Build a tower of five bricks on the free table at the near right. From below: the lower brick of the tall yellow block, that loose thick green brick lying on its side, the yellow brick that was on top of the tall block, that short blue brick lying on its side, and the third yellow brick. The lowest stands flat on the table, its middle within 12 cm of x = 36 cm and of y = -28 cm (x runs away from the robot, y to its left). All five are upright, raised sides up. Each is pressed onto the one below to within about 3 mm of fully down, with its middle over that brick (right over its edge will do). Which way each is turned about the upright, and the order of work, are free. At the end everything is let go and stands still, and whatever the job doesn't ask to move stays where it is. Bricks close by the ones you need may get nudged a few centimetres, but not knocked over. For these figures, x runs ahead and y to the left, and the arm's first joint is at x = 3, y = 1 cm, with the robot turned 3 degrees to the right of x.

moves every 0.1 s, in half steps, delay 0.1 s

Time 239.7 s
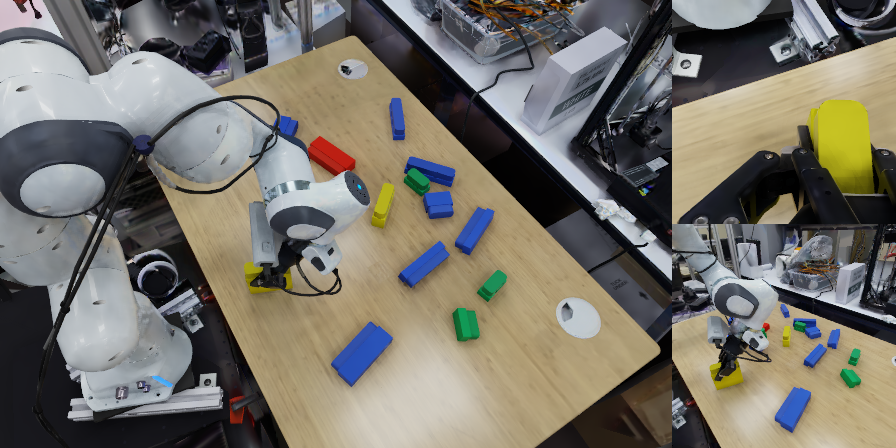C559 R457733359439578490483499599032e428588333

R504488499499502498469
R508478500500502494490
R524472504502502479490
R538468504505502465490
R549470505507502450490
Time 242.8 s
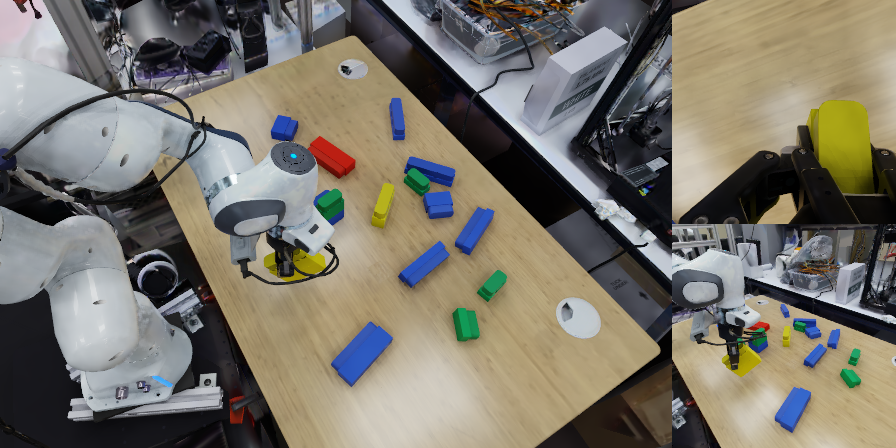C559 R473726361485599497484500599032e401585322

R546506508505492482490
R566508513505488474490
R583512514507484467490
R592516516509482464490
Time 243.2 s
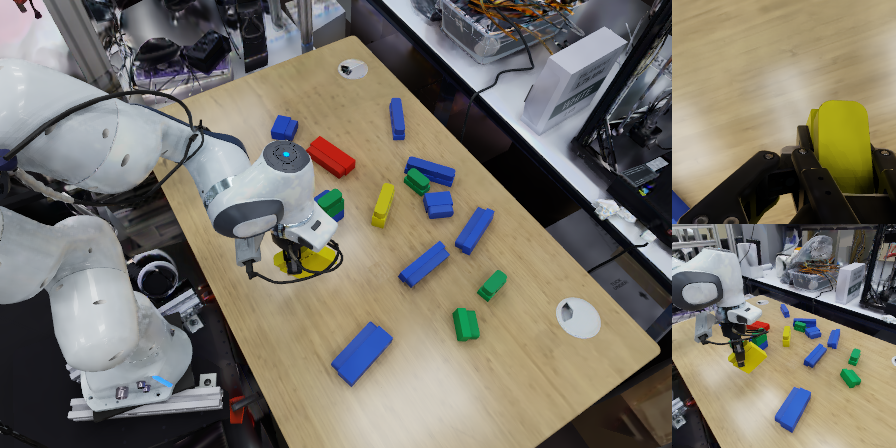C559 R482726364500600500479500598032e402585322

R571518509506486476490
R574522506506484476490
R585522505506482471490
R571522501504484478490
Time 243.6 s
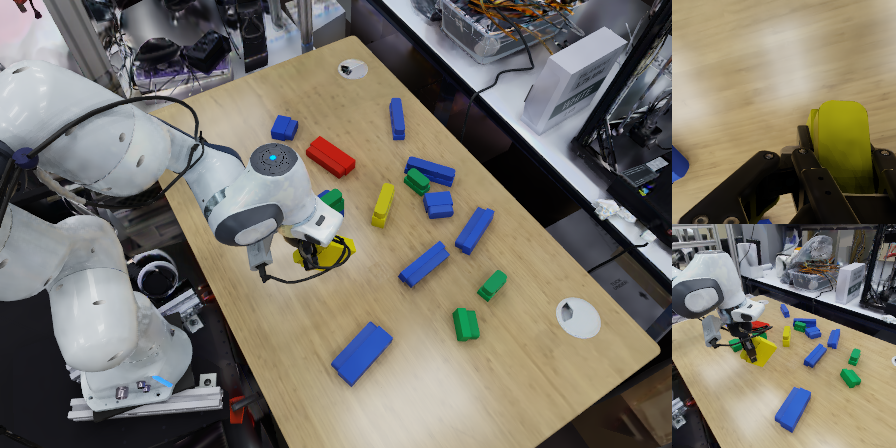C559 R493726367517598506473499596032e407585325

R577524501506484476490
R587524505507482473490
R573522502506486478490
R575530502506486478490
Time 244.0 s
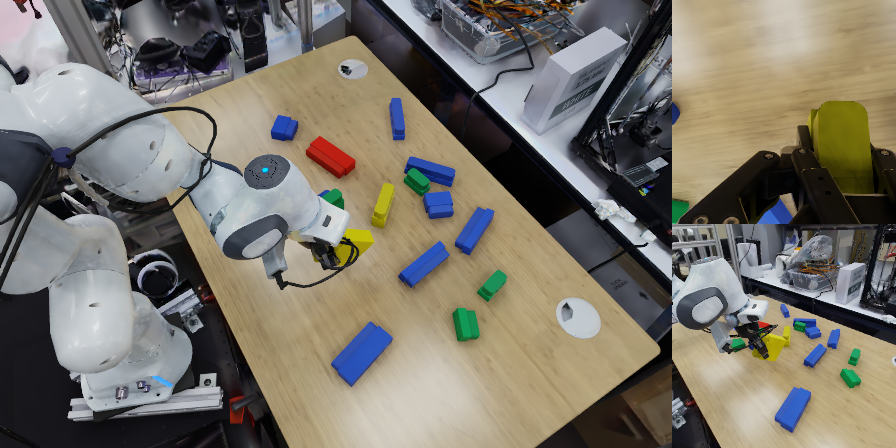C559 R503726369531594512465500594032e415585329

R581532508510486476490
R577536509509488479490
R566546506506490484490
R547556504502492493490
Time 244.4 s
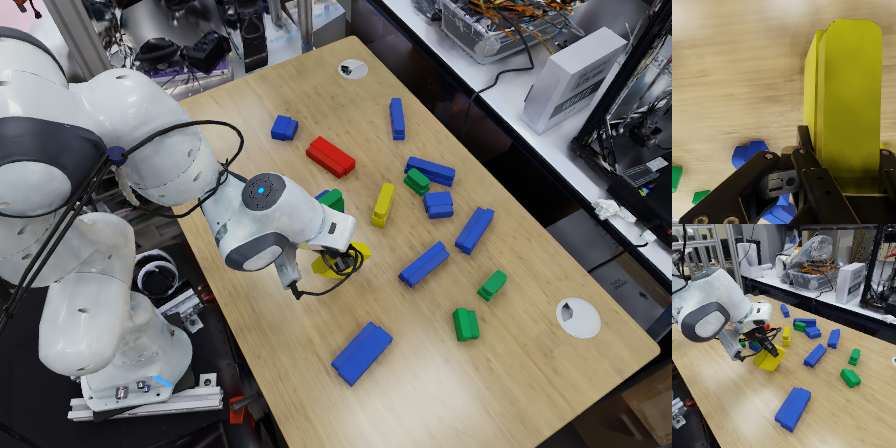C559 R511728370542589518460500592032e425587332

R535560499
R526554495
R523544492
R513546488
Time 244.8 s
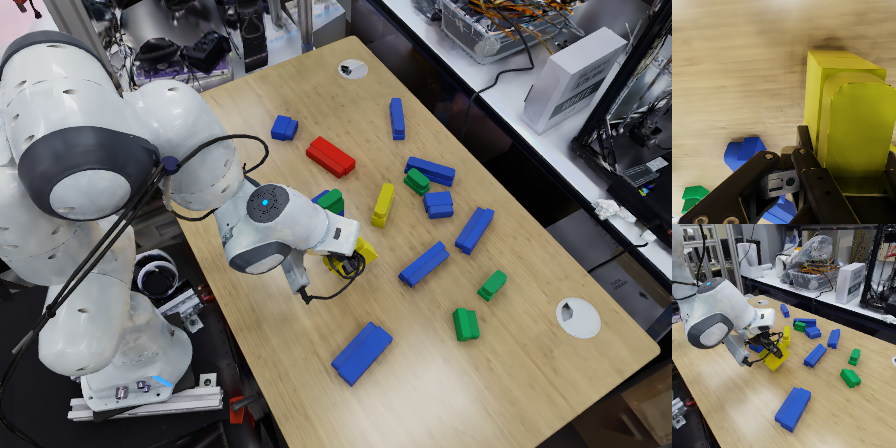C559 R514732372544587521459500591032e434590334

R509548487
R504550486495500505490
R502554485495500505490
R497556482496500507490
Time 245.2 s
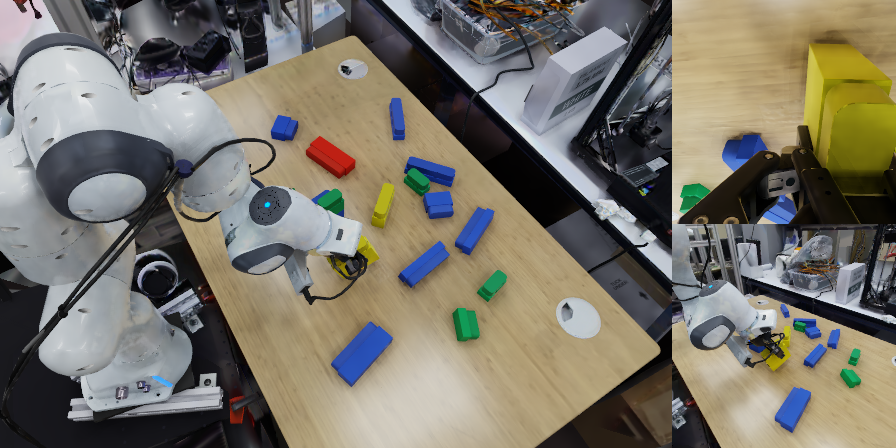C559 R516732372546586521459500591032e437591334

R490558480494500508490
R483558476494500510490
R478556475494498508490
R475550472494498508490
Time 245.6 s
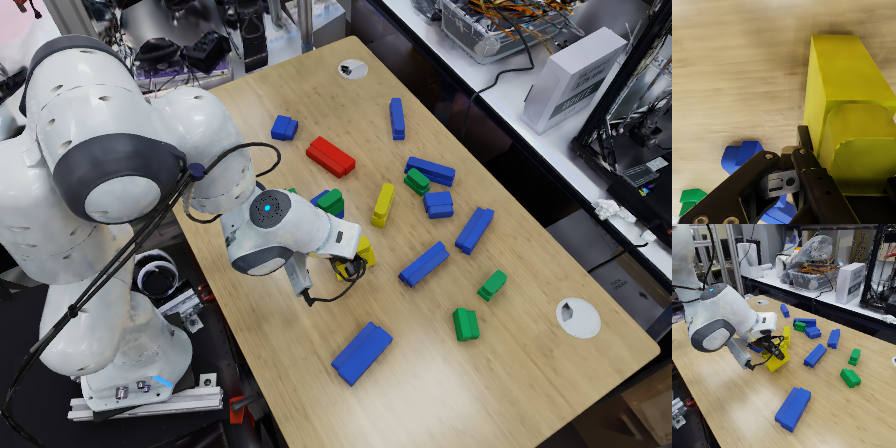C559 R515735372545587521459499591032e440592334

R473544470493498510490
R468540467491498513490
R459540464488498518490
R452538462486498525490
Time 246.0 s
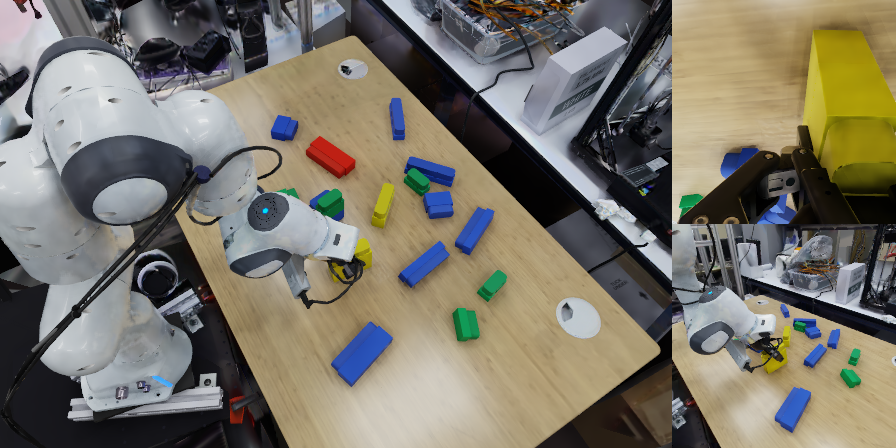C559 R514736372545587521459499591032e440592334

R444536457484498532490
R442528456480498539490
R444518457479500543490
R447512461476500546490
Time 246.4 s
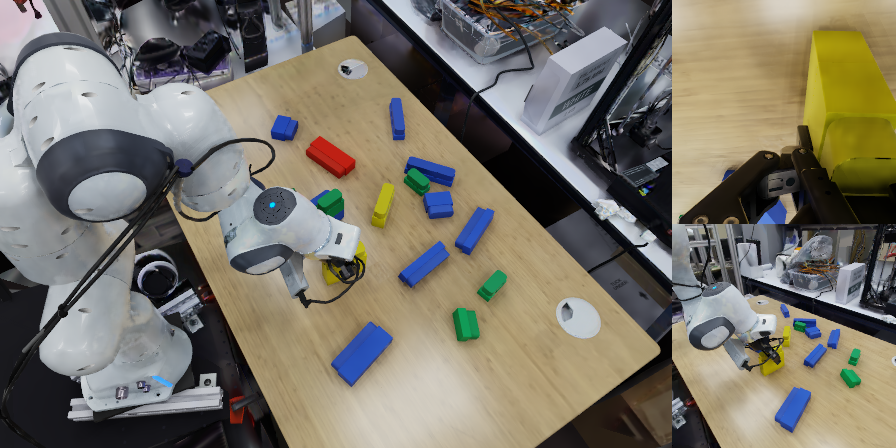C559 R510737369534593516458500591032e434590334

R453504465478500548490
R462494469478502546490
R472486473479502545490
R480474481480502541490
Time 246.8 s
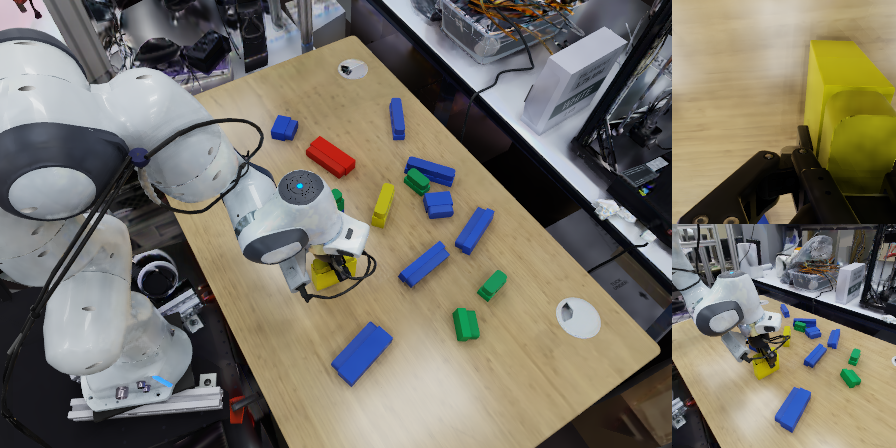C559 R503737366513599506458500591032e427587332

R486466485484500538490
R486458485484500533490
R484454486486500531490
R479450483487500529490
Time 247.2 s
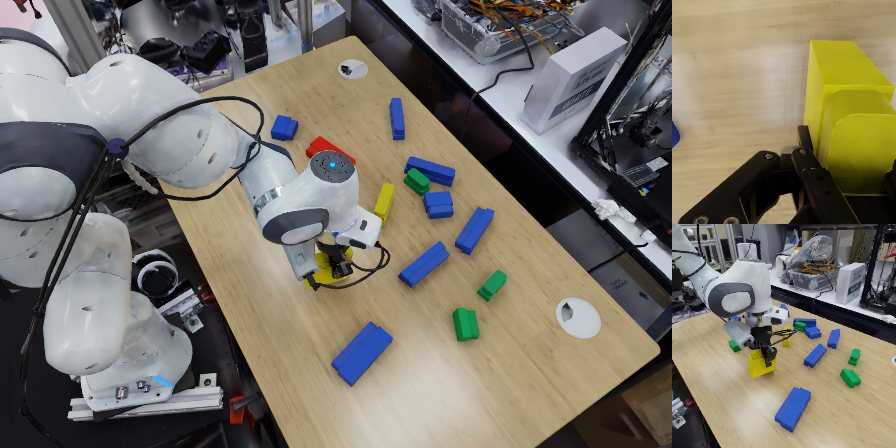C559 R500732364496600498458500591032e423586331

R474446482487500529490
R464446477489500528490
R458446475489500528490
R460458476492500523490
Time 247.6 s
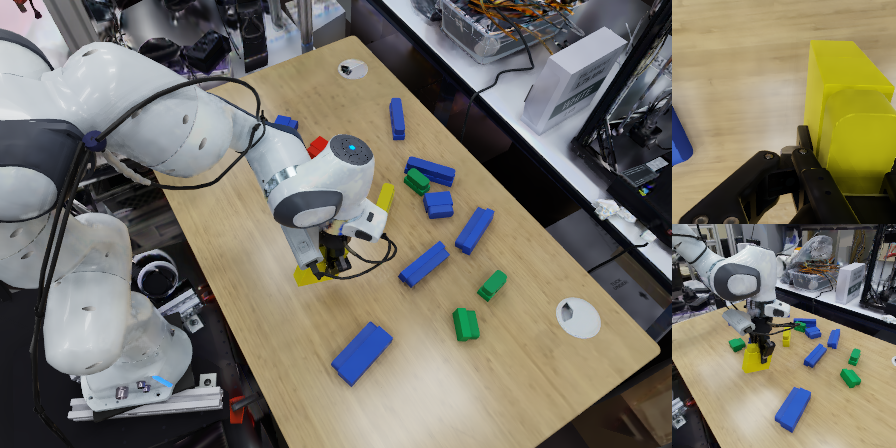C559 R496726362486599493458501591032e420586331

R466470483495500518490
R473480487496500514490
R476486490497500513490
R478488489499500513490
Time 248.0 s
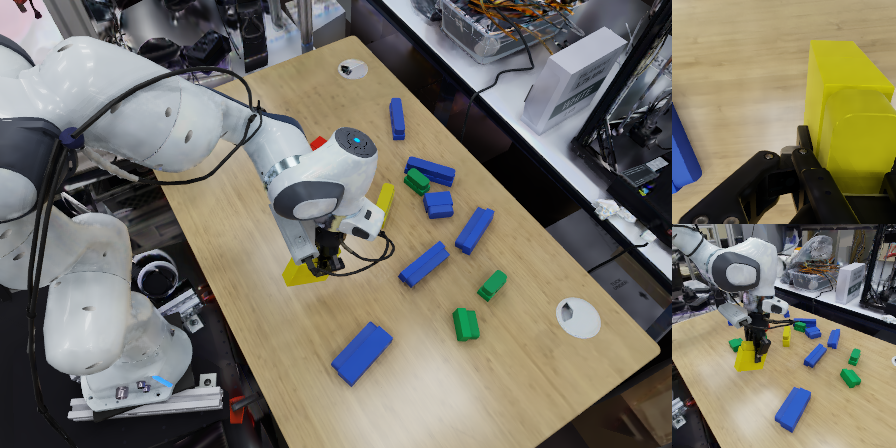C559 R491722359479597489458501591032e416585330

R478488489499500511490
R481488491499500511490
R484490494500500508490
R488492495500500508490
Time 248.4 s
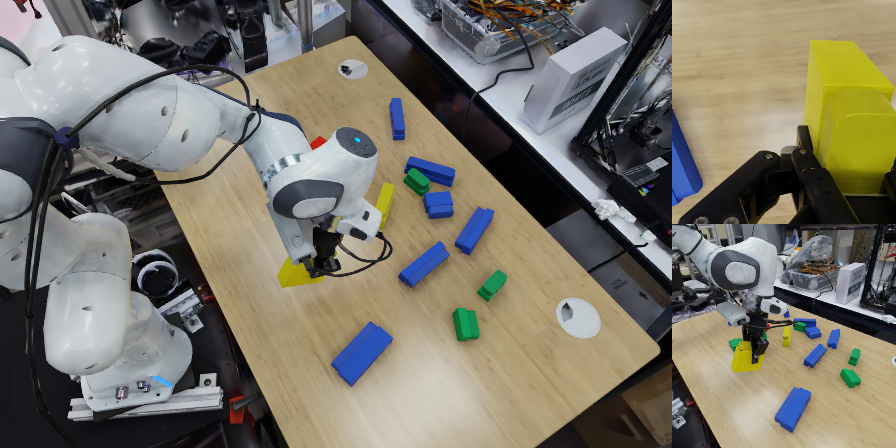C559 R489721358476596488459501591032e416585330

R491492496502500506490
R491494496502500506490
R493494498502500506490
R493494498502500506490
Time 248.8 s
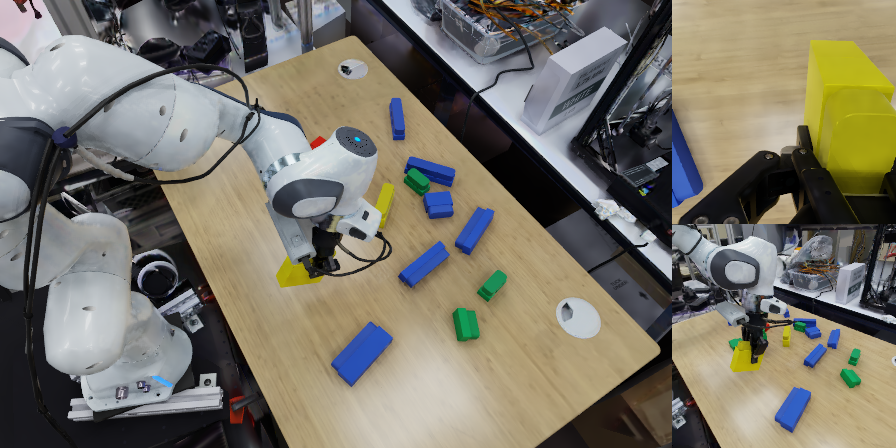C559 R488721358476596487459501591032e415585329

R494494500
R496496501
R499496504
R501498504
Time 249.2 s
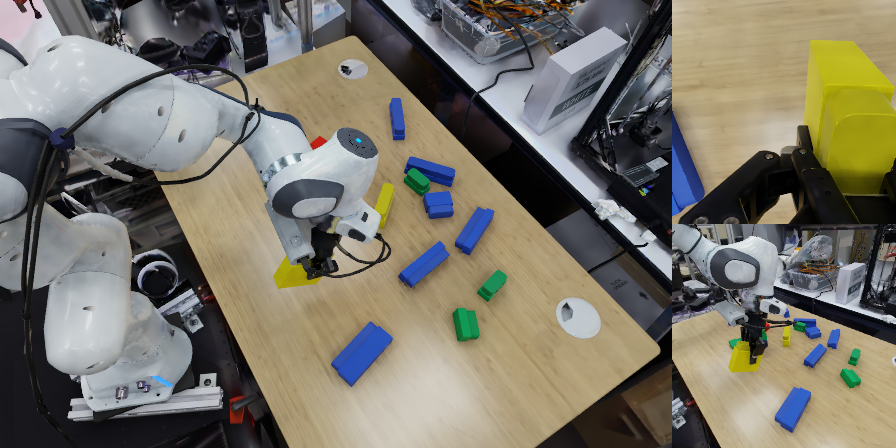C559 R487720357474596487459501591032e415585329

R502498506
R503500503
hold
hold
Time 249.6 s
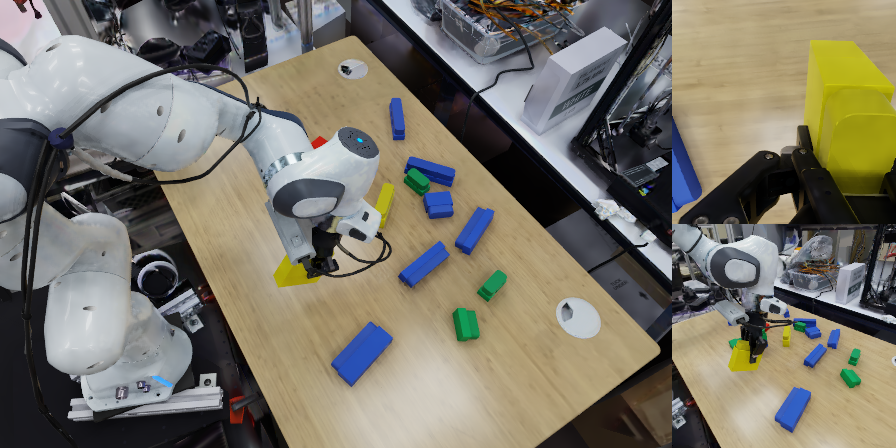C559 R488720358474596488458500591032e415585329

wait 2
R509506504501500496490
R517510508504500491490
R538520516511500480490
R555528524514500469490
R561536526518500460490
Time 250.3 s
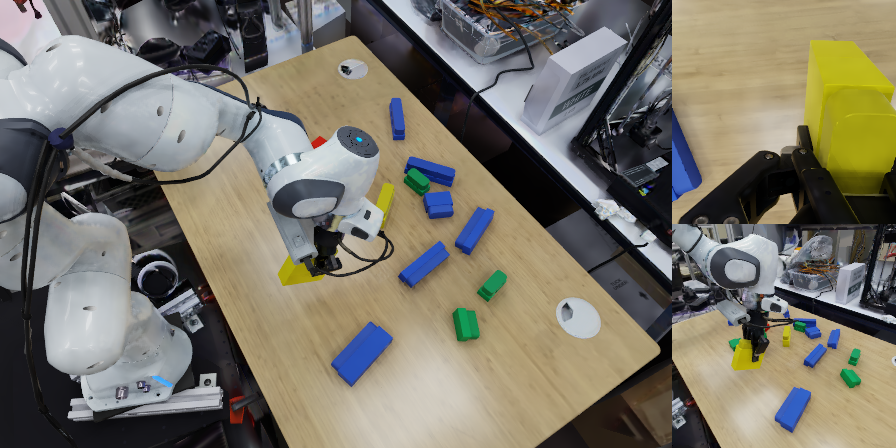C559 R492720360480598492458499591032e415585329

R561542526521500457490
R557542526522500454490
R552540523522500454490
R542538517519500457490
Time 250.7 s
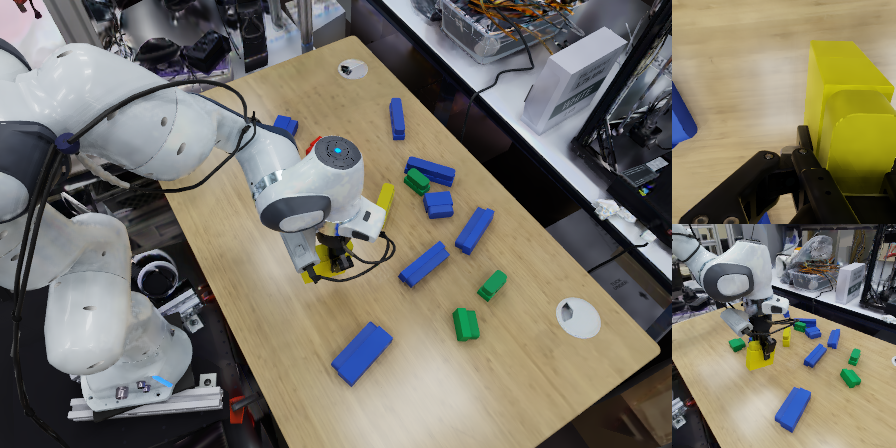C559 R502725364503600503459499591032e416585329

R533538514517498464490
R519542509509498474490
R512546505506498484490
R507538502504498491490
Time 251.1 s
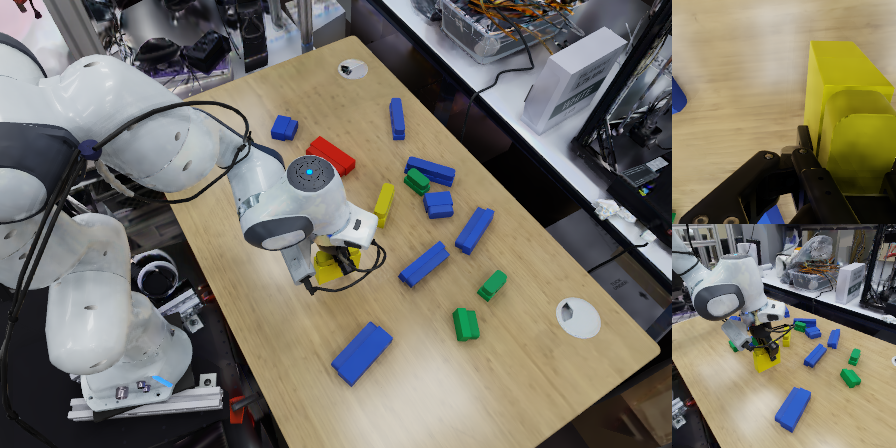C559 R506729366517598509459499591032e419586330

R503536503502498493490
R503532503
R501528504
R501528502
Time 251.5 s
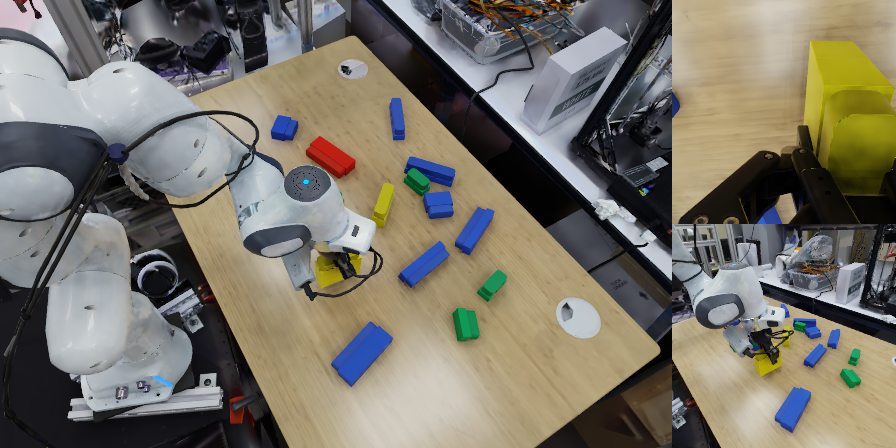C559 R507733366518598510459498591032e424587331

R501528502
R501522502
R501520502
R501520502
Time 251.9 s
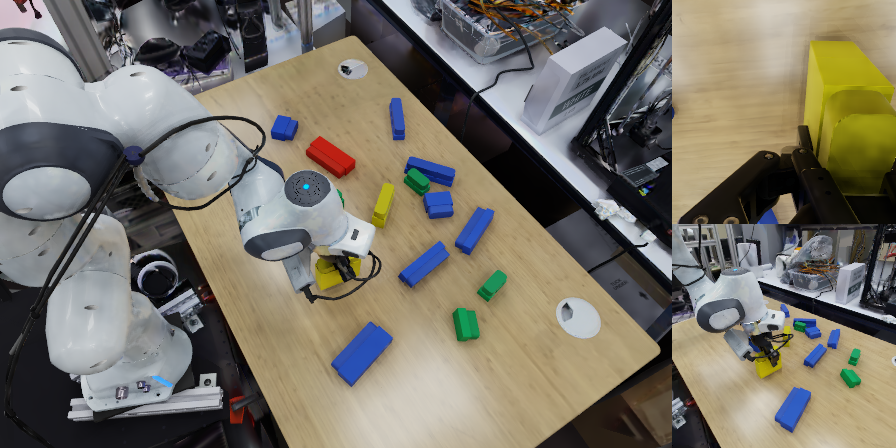C559 R506736366518598510459498591032e427587332

R501518504
R501516504
R501512504
R503510503
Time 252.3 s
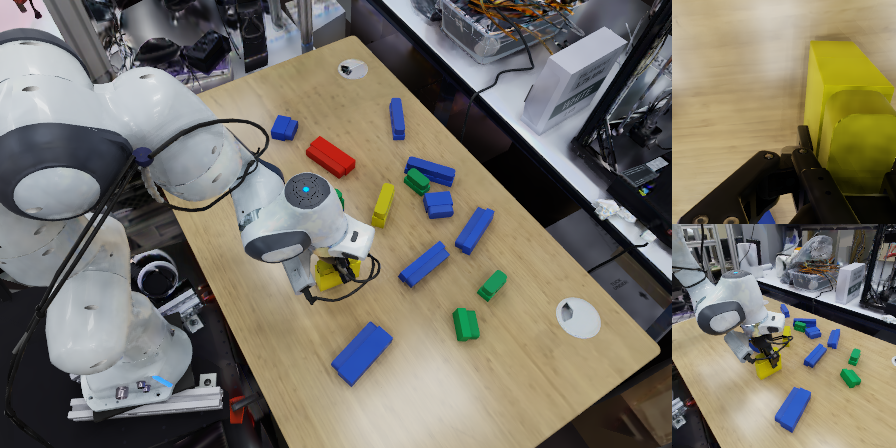C559 R506737366518598510459498591032e428588332

R503508503
R503508503
R501508502
R498506501
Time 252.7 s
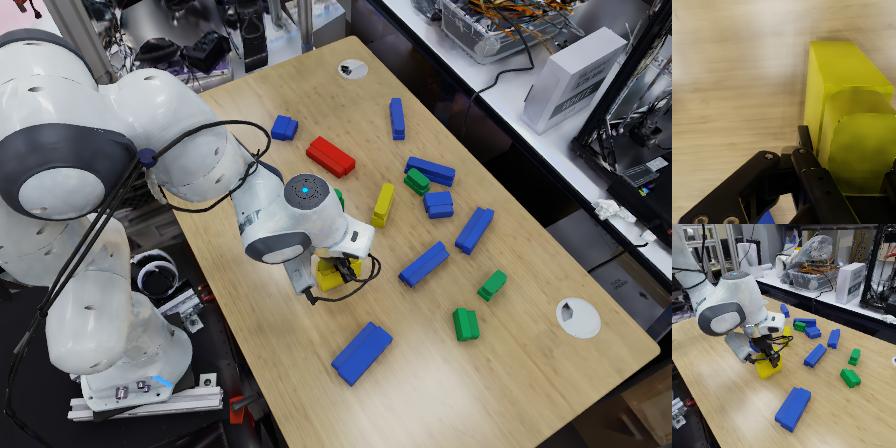C559 R507737366520598510457499590032e429588333

R496506499
R494506500
R494506500
R494506500
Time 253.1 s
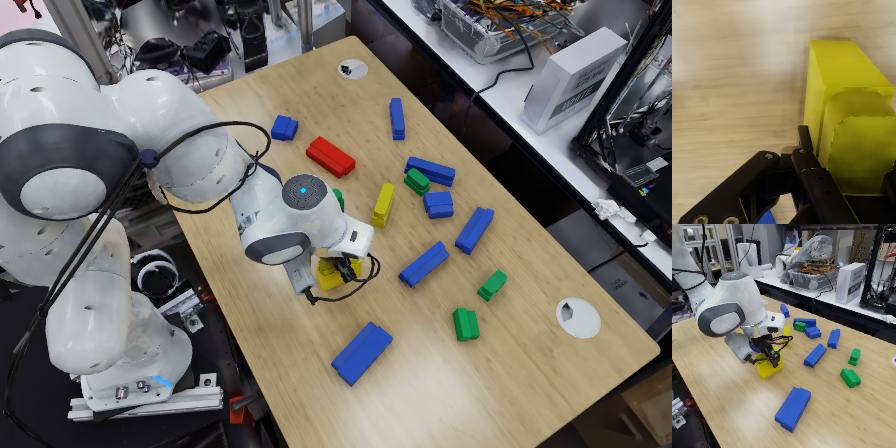C559 R507737366520597510457499591032e430588333

R494506500
R494506500
R494506500
R496504499499500502521
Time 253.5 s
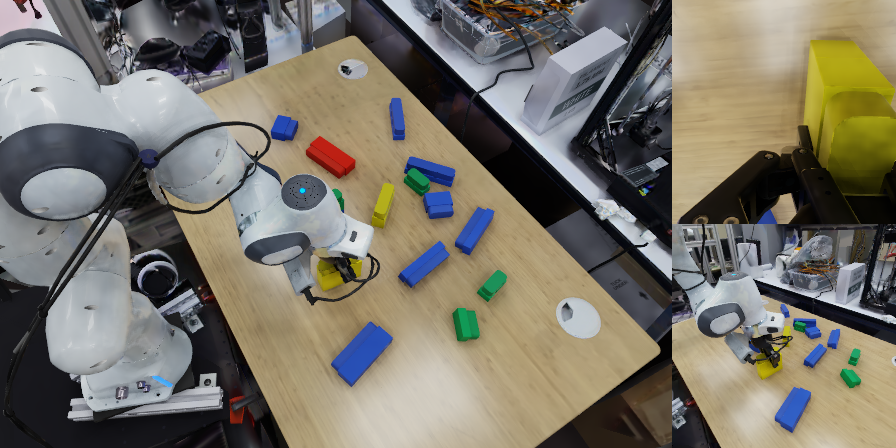C559 R507737366521597510458499591032e430588333

R498502499499500502521
R498502499499500502521
R502496499501500502514
R506484500497500505512
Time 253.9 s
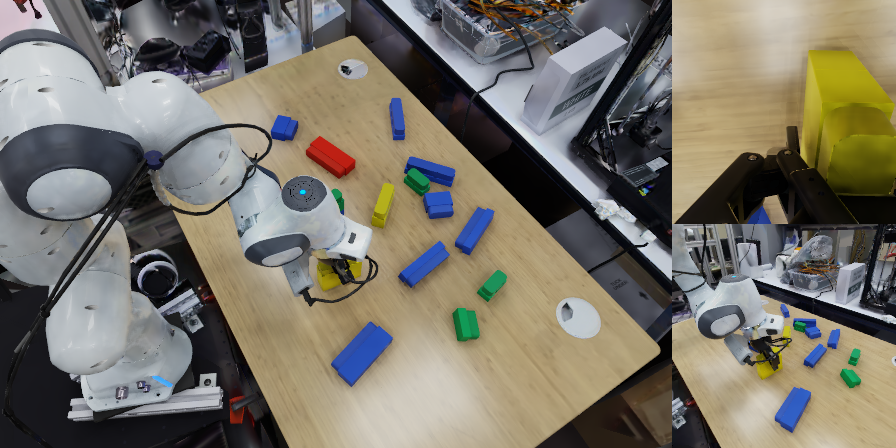C559 R506739366519598510458499591050e431588333

R508474500496500509507
R506460498489500522505
R506448498483500530500
R503440497481500536500
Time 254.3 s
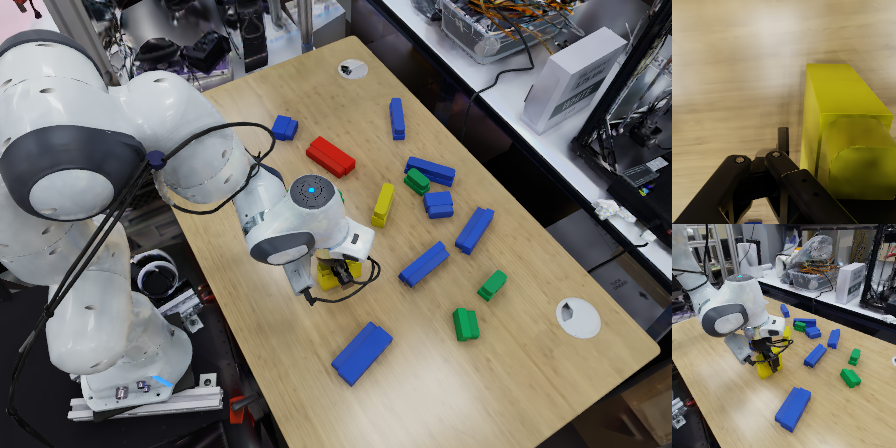C559 R504740365509599506458498591060e431588333

R503436495480500539500
R498442492478500541500
R493450491479500543500
R494460493479500545500
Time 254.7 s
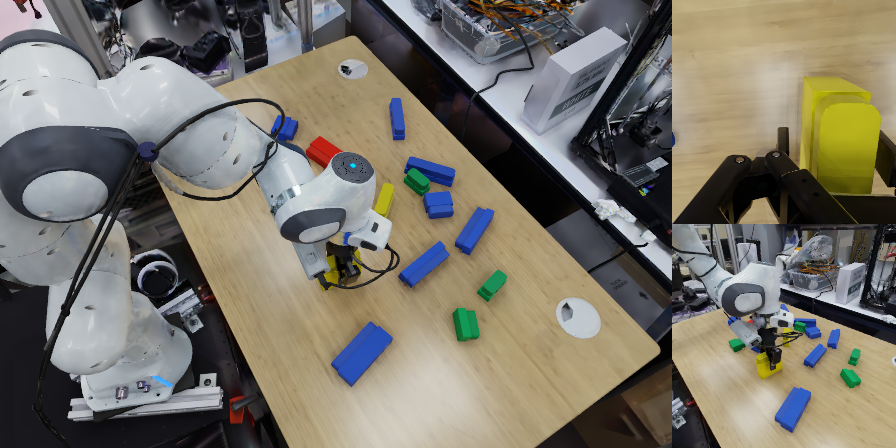C559 R501735364487599495459500591060e432589333

R495470495480500547500
R497480497478500548500
R498486499480500547500
R505488503485500535500
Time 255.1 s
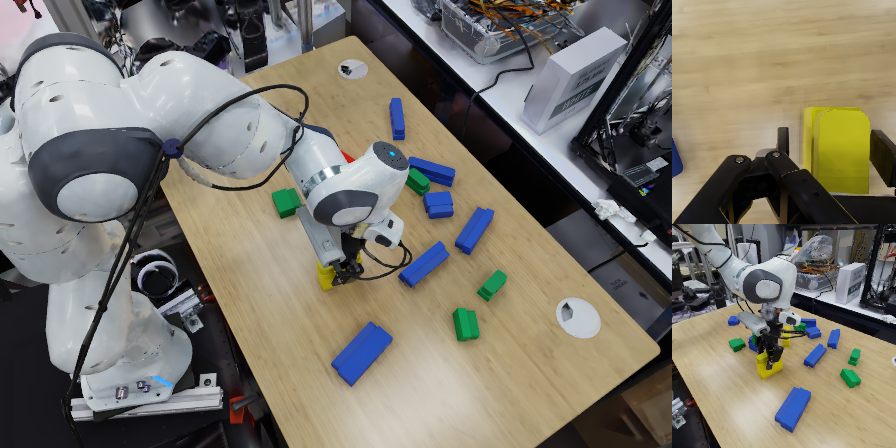C559 R498733362467593485459500591060e438591334

R506490507488500530500
R504488505487500529500
R501486504488500530500
R502484506489500528500
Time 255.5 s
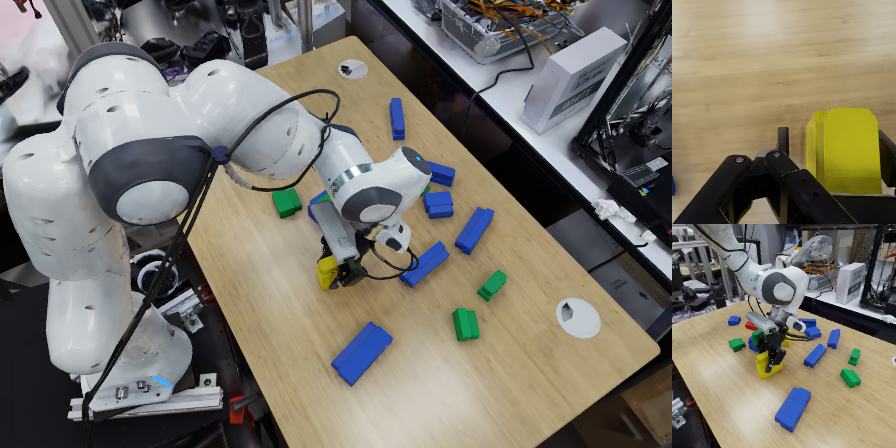C559 R496735360451584478459500591060e449597337

R504484507492500525500
R508480508494500516500
R511476509496498509500
R509476510
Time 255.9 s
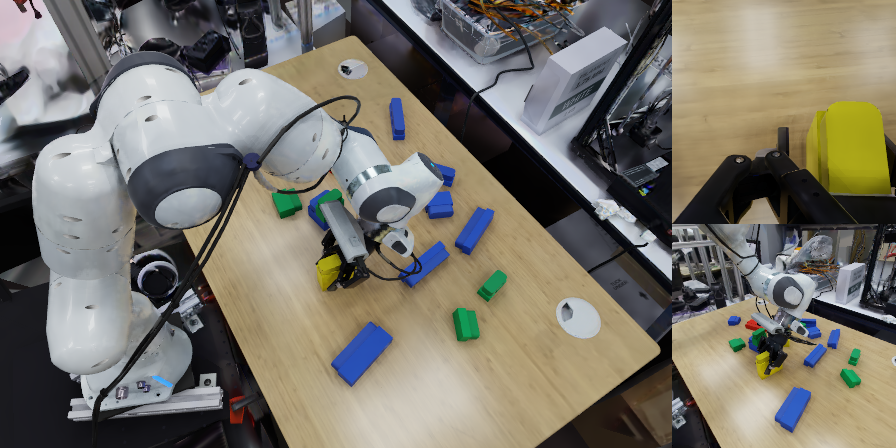C559 R496737360444579475460500591060e454600339

R507472509
R507472509
R507474509
R507476509
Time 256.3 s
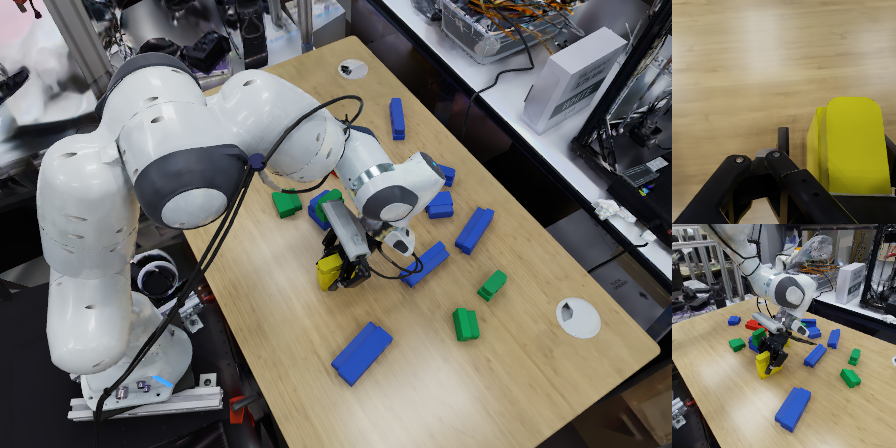C559 R496736360443578474459501591060e455601339

R504480507
R502486506
R499492502
R496496501
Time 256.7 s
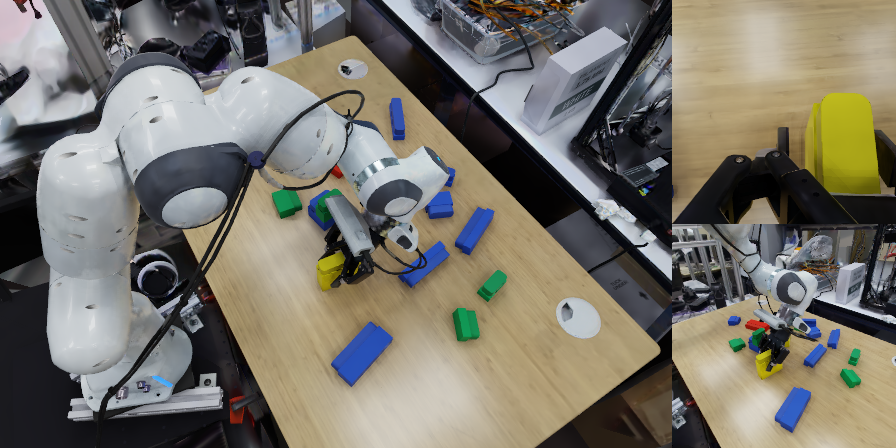C559 R497734361443577473459501591060e455601339

R494496502
R494498502
R494498502
R494498502
R496498501
R496498501
R496498499
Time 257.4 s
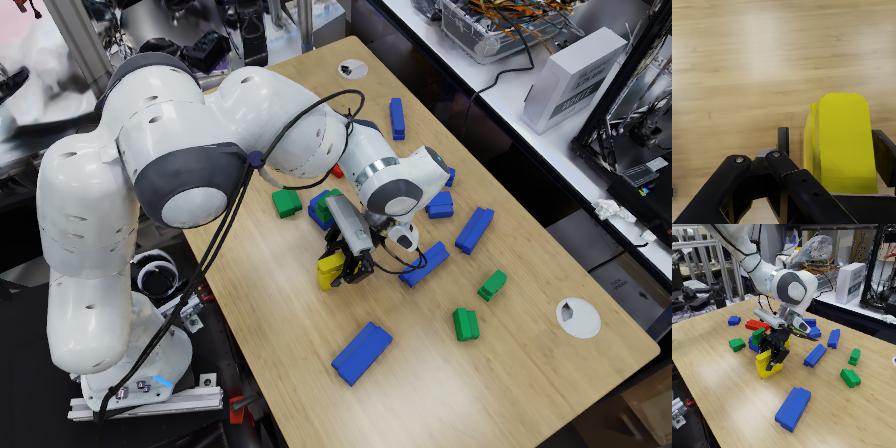C559 R497733361443578474459500591060e455601339

R496498499
hold
hold
hold
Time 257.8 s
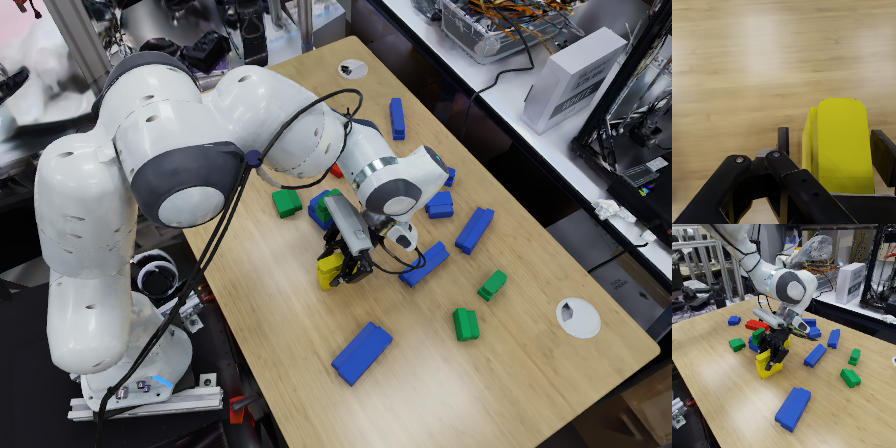C559 R496733361442577474459500591060e454601339

hold
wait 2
R502502499502502499460
R502502499502502499460
R502502499502500499460
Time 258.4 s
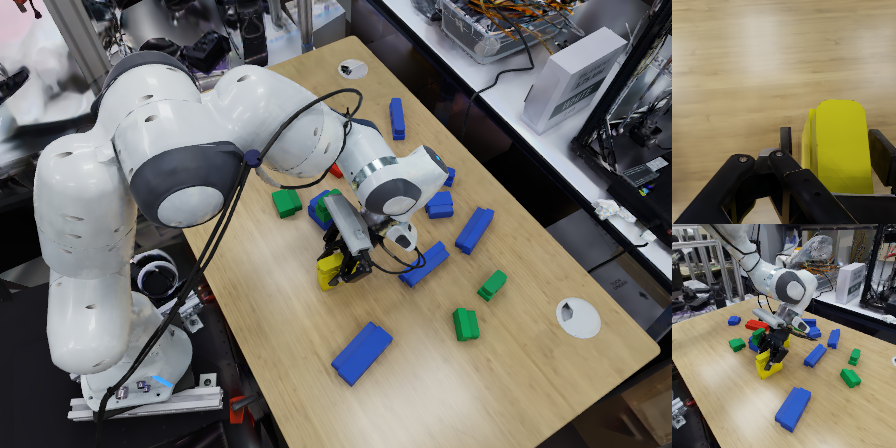C559 R496733361442577474459500591047e454600339

R504502499500500500460
R502502499500500500463
R502502499500500500469
R502502499500500500469
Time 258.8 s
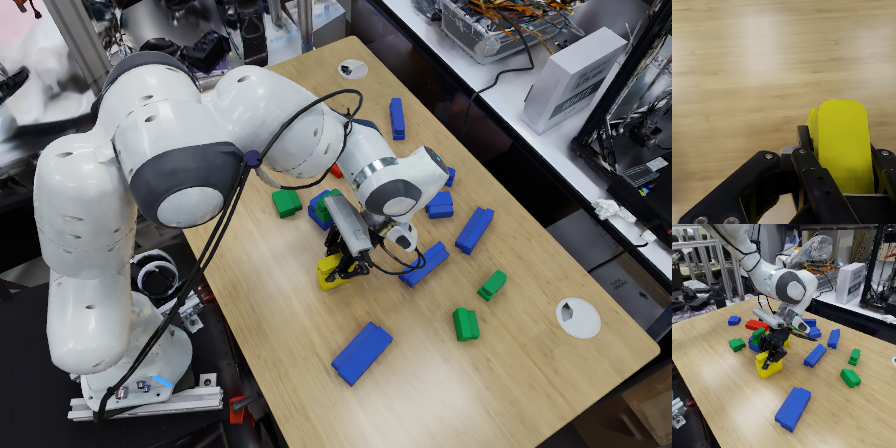C559 R496733361442577474459499591032e454600339

R502502499500500500469
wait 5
R502494501501500498490
R502486501503500495490
R507478502506500484490
R506468500511500474490
R506464498515500465490
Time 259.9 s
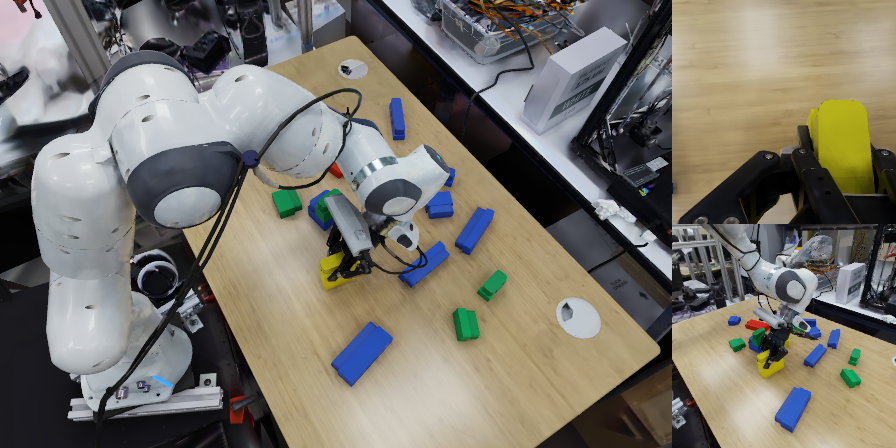C559 R498733362447581476459499591032e451598338

R503462497519500457490
R507468494521494455490
R510474493522490454490
R516484491523484456490
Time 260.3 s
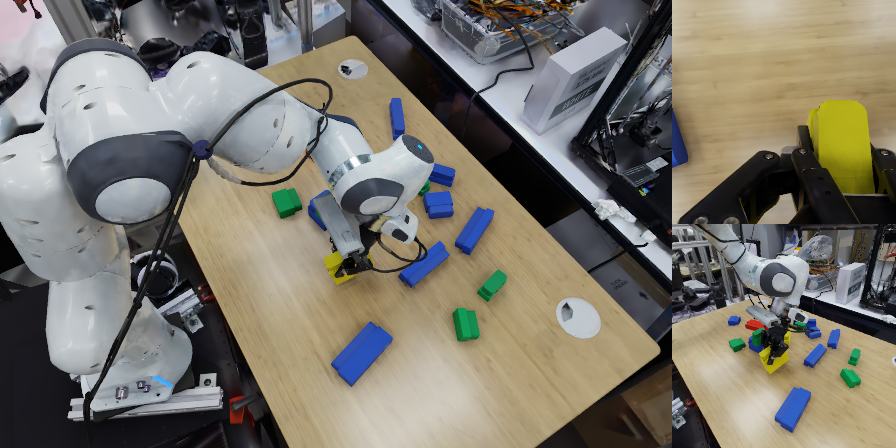C559 R502729363466593484457499590032e441592335

R523492492522478459490
R526496491522476461490
R529498492524474460490
R531500491525472462490
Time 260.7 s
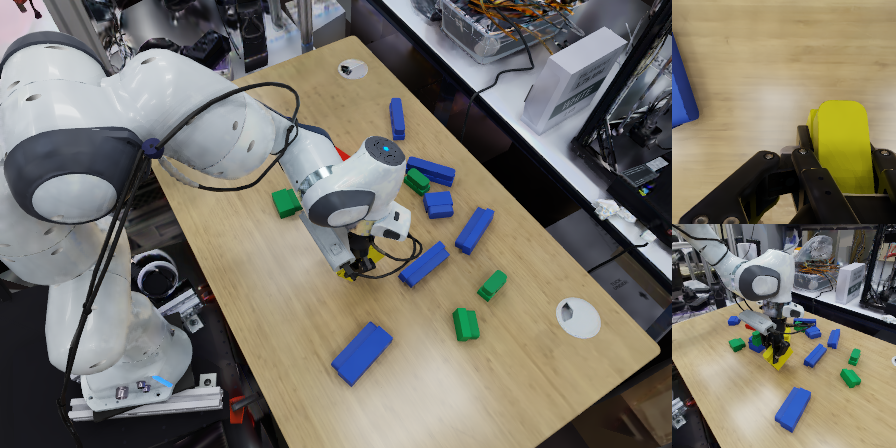C559 R508730363488599493447499585032e432589332

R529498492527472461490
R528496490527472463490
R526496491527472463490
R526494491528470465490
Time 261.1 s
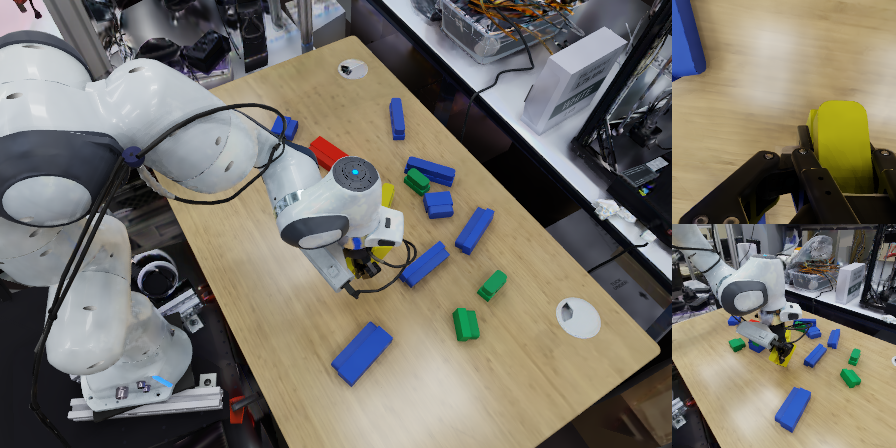C559 R513731363507599508436498576032e428587331

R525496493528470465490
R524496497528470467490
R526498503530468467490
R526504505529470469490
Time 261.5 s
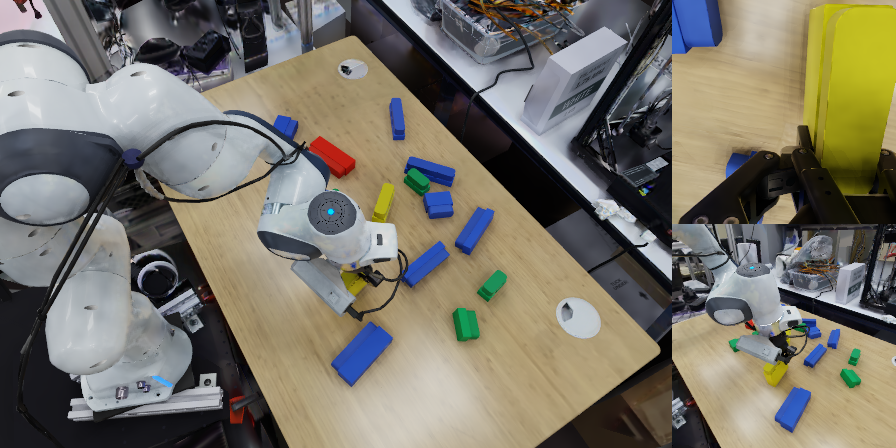C559 R516731361520595523427498569032e428587331

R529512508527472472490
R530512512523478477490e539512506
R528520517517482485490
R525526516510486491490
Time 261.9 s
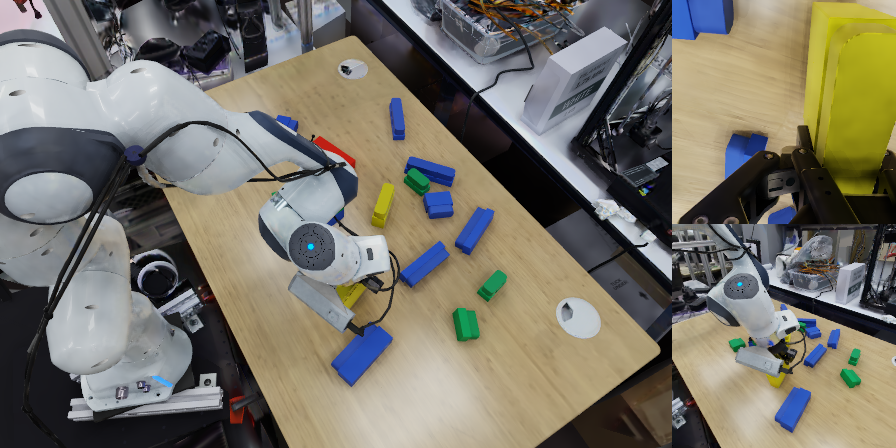C559 R517731360527590533422500563032e428588332

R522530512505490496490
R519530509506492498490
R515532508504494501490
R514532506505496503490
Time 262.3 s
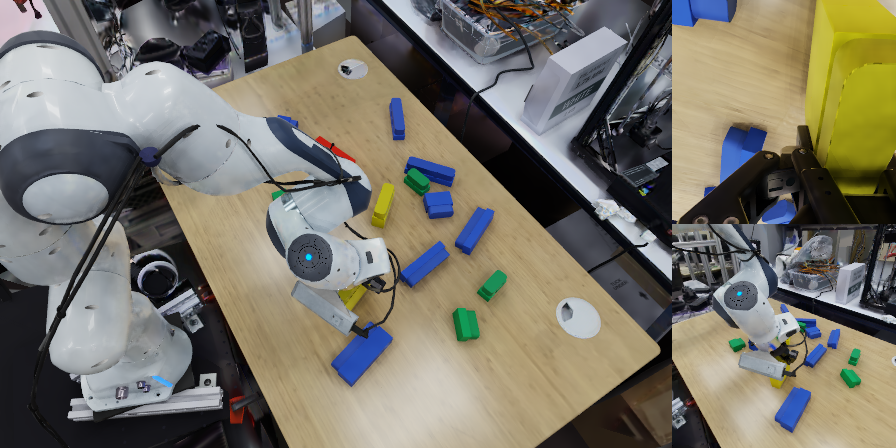C559 R518732361529589536420502560032e432588332

R512528505
R512522505
R512516507
R510512507
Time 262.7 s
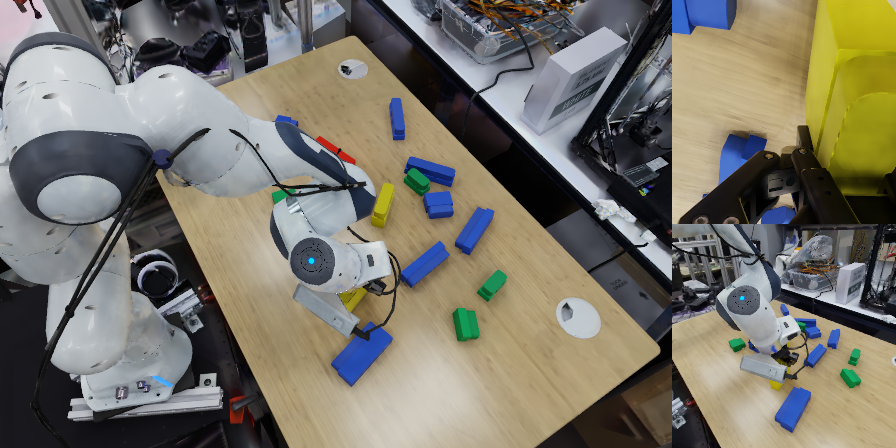C559 R518735361528589536419501559032e434589333

R510510507
R510510507
R510510507
R508510508
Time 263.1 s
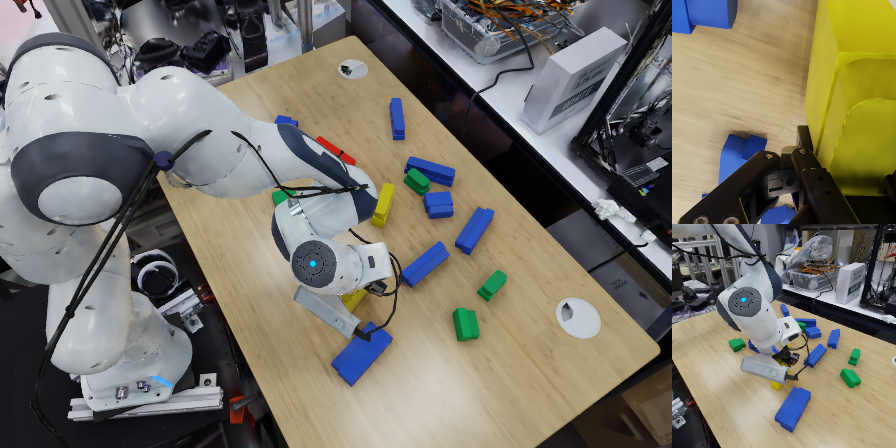C559 R519735361528588538419501559032e434589333

R506510507
R504510505
R501510504
R501510502
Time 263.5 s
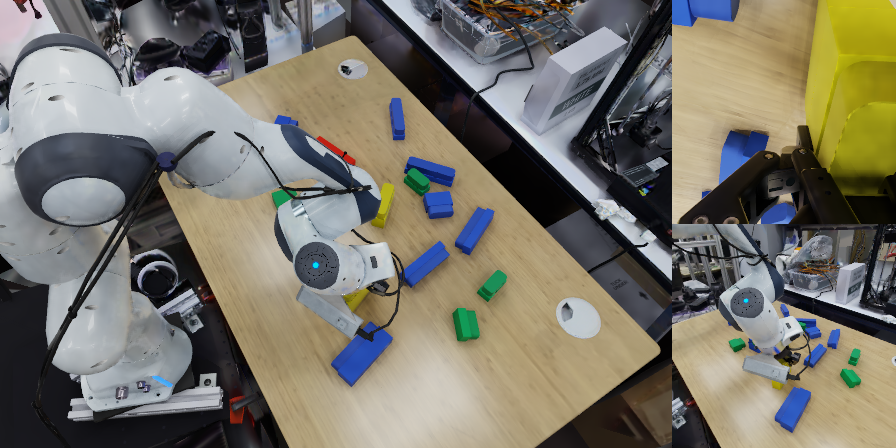C559 R520735362528588538419500559032e435590333

R499510502
R499510502
R498510501
R498510501
R496510501
R496510501
R496510501
R498508501498500501517
R498506501498500501517
R498506501498500501517
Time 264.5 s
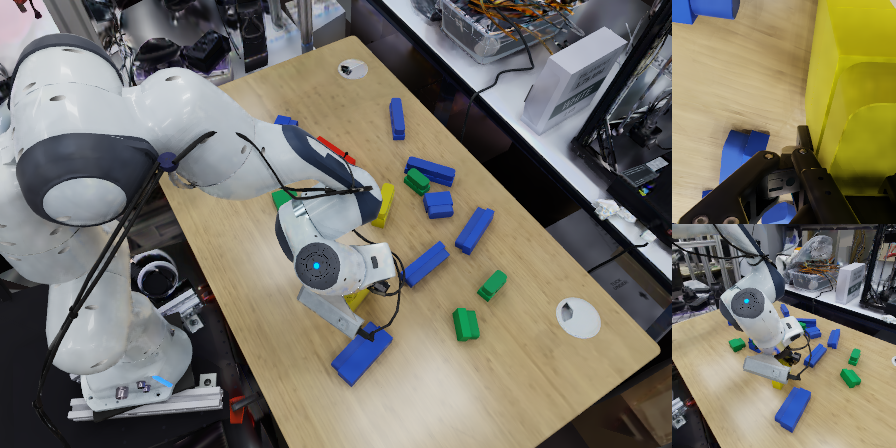C559 R520735362528588539419500559035e436590333

R501502502498500501509
R502490499503500495500
R501482498508502492500
R498480494515504487500
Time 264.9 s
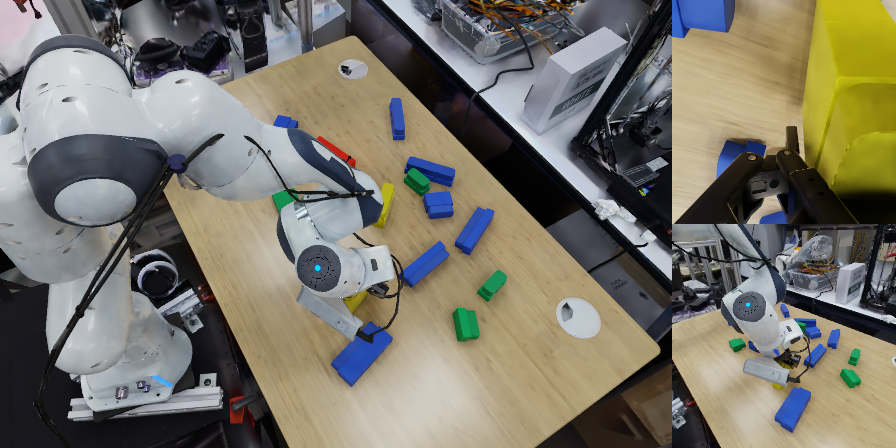C559 R519737362528588539419499559048e437590333

R493476490518504484500
R489476484520504484500
R484478480517504485500
R477478477515502487500
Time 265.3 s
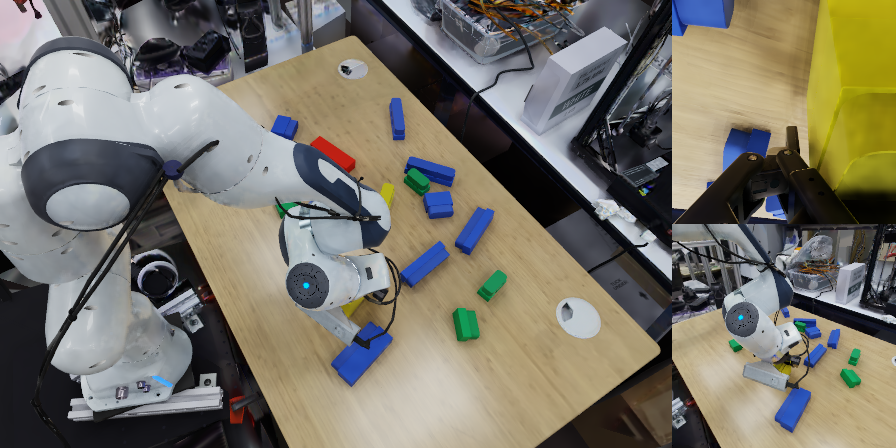C559 R521736362535581547420499560048e437590331

R474482482510502491500
R473484485505500495500
R474486489
R475488492
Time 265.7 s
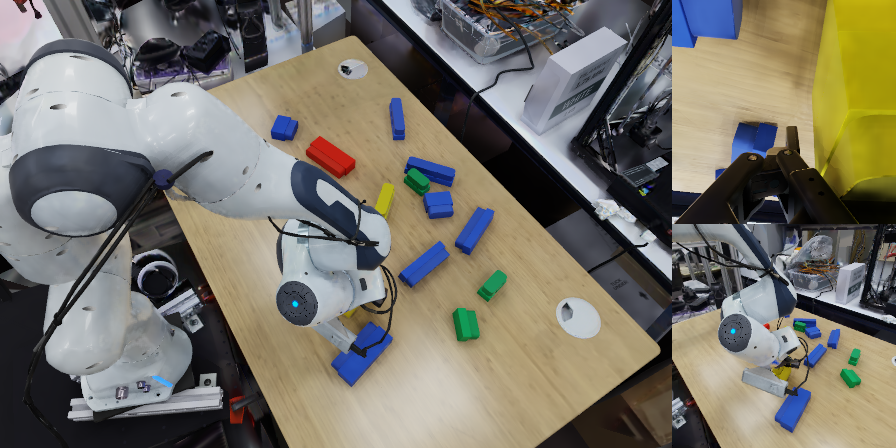C559 R521735360538578550421500561048e436590330

R477486492
R477486492
R479486493
R491482498
